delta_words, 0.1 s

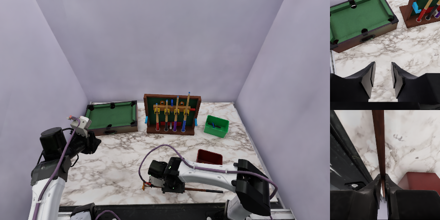R 82 778 220, 5 100 6, 9 -7 99, 10. L -313 597 372, 26 43 86, 96 0 -29, 31. Camera 840, 1 73 68, 100 -1 0

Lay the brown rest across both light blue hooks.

R left 2 up 47 away 7 tipaway 13 cw 8 tipright 2 close 10 L right 0 open 1
